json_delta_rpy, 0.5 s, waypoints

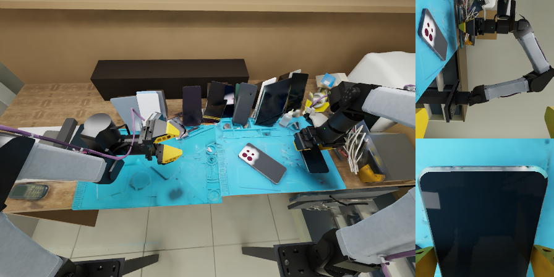R 318 -395 59, 2 2 -100, 0 -100 -2, 72. L 299 57 153, -1 -100 -1, 4 -1 100, 92. Camera 55 2 565, 53 -7 -85, -7 -100 4

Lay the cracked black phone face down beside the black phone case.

{"right": {"position": {"x": -8.0, "y": -8.2, "z": -15.1}, "rotation": {"roll": -0.9, "pitch": 2.1, "yaw": 0.2}, "grip": 0.70}, "left": {"position": {"x": 0.1, "y": 0.0, "z": 2.3}, "rotation": {"roll": -0.3, "pitch": -1.0, "yaw": 0.1}, "grip": 1.00}}
